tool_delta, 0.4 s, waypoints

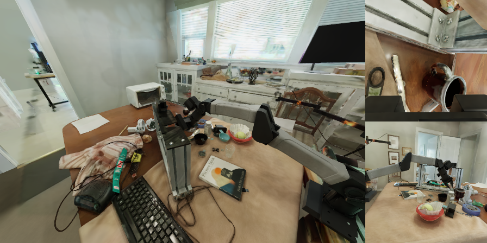R 31 426 639, -50 80 34, -45 -57 69, 20. Camera 516, -1 51 86, 100 1 0

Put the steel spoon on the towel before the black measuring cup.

R500478517506500499500
